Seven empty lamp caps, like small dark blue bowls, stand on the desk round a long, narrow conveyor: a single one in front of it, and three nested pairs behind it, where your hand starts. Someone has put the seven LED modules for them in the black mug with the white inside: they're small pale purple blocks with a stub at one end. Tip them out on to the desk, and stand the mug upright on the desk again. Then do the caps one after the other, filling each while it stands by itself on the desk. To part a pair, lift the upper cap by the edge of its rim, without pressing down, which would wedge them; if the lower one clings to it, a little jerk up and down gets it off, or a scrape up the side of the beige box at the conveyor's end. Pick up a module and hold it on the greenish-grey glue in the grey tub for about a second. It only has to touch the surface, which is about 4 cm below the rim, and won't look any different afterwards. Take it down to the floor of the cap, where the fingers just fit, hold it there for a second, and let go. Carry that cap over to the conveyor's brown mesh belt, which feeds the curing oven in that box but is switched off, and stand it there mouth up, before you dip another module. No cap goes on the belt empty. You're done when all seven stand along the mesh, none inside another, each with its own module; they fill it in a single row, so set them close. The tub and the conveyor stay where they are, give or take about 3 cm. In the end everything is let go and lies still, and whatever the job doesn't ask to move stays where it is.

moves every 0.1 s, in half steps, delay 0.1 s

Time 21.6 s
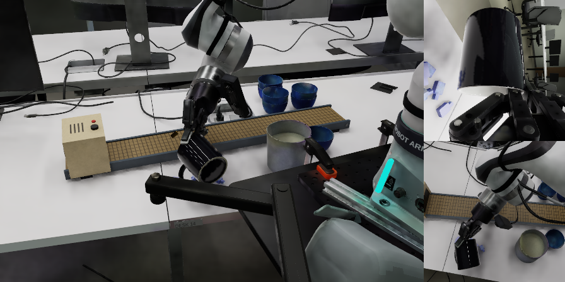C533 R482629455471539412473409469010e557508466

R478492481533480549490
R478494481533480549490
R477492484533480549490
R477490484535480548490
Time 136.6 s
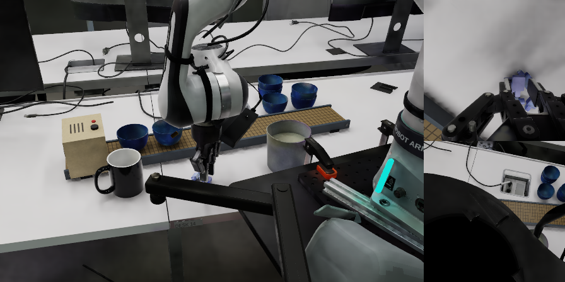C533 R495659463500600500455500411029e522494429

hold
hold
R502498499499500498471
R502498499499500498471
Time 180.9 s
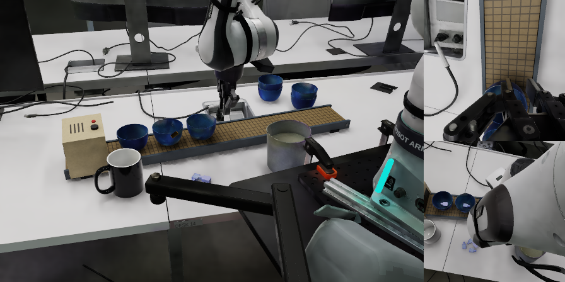C533 R508635510494598519529520406025e542481442

R555496532
R556498536
R566500544
R553500535
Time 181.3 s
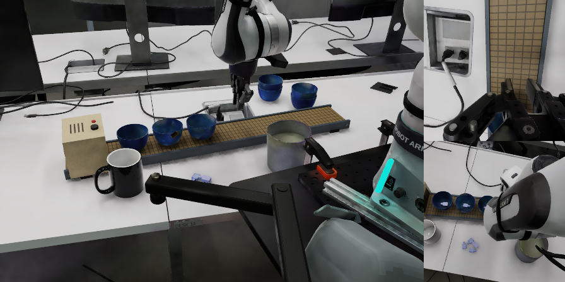C533 R518634516495598519529519406025e548481446

R557500540
R558500544
R564502550501496502500
R547502543
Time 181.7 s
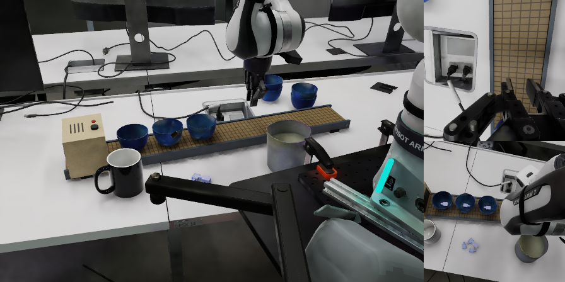C533 R528634521495598518529519406025e554481450

R552504550
R553506554
R561508562
R546510551
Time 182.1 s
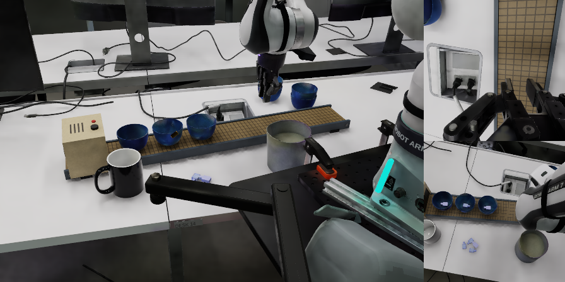C533 R538633527494598519529520406025e561481453

R551516554
R555520555500498500500
R563524561
R548526551
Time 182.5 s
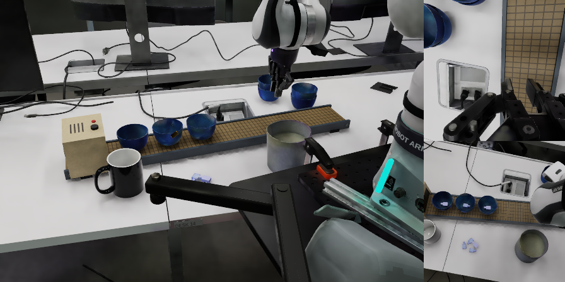C533 R547632533494598521529522407025e567481456

R553528554
R556528557
R564530563
R549528555
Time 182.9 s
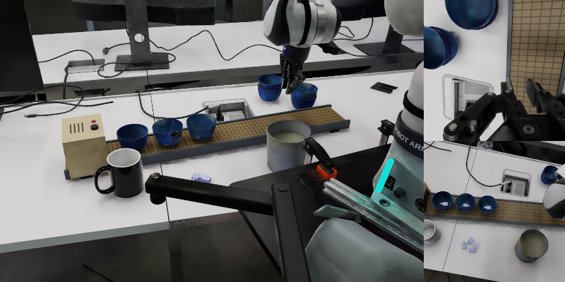C533 R557633539494598521529522407025e573483459

R553528556
R556530559499496502500
R561530562
R551530554
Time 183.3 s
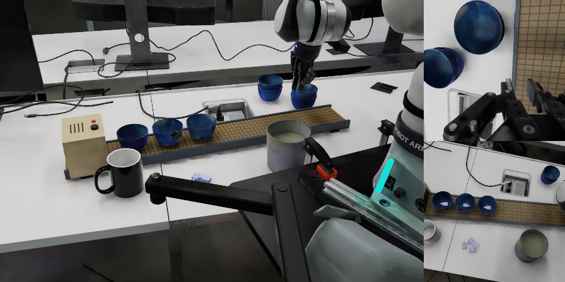C533 R566634545494597522529523407025e579485461

R547530549
R537530543
R530528541
R525528539
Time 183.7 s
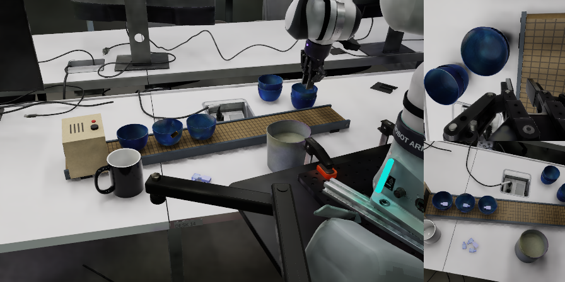C533 R573634550494597522529523407025e584487463

R522528535
R519526530
R518526526
R517526524
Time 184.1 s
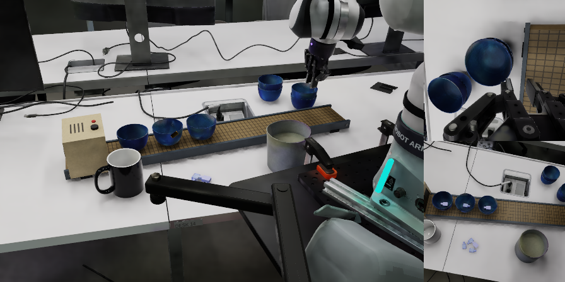C533 R577635554494597522529523407025e587489464

R517526524
R517526524
R512524521
R507524519
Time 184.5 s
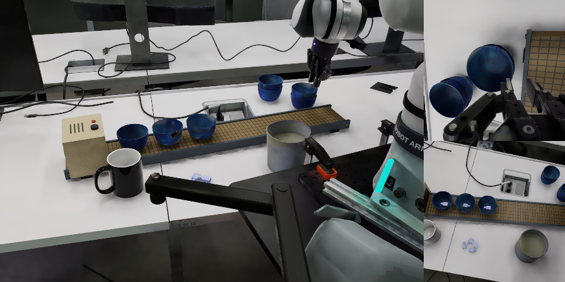C533 R579635555494597522529523407025e588490465

R502522516
R500522515
R501522512
R501522512
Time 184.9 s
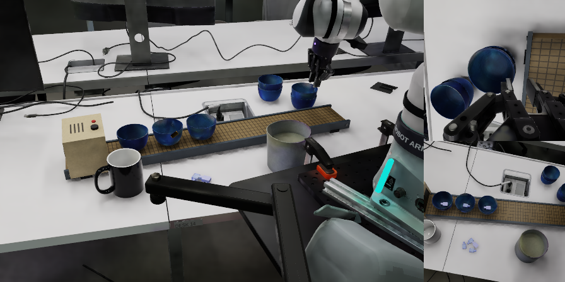C533 R580636556493597522529523407025e589491465

R503520512
R503514510
R500508508
R499502504
